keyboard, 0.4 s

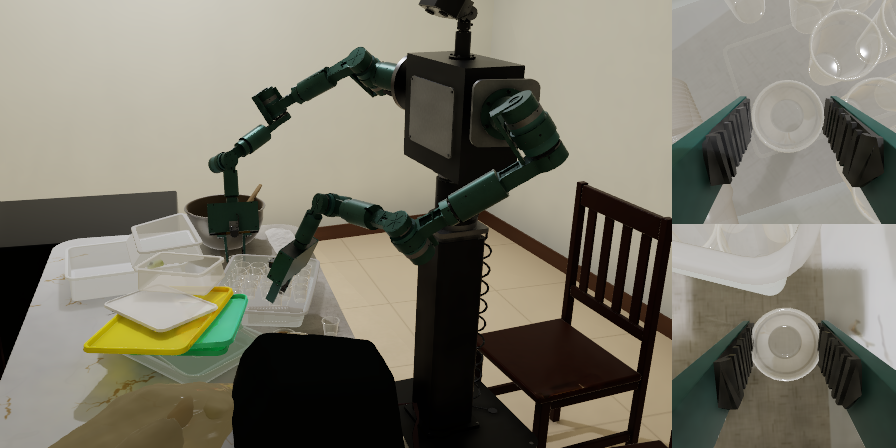R -300 848 2032, 7 90 -43, -99 0 -17, 41. L -158 842 1775, -40 90 17, 41 1 91, 48. Camera 888, 0 34 94, 100 0 0

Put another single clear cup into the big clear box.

R> a9 r39 w4 x1 L> d4 r41 s10 x1
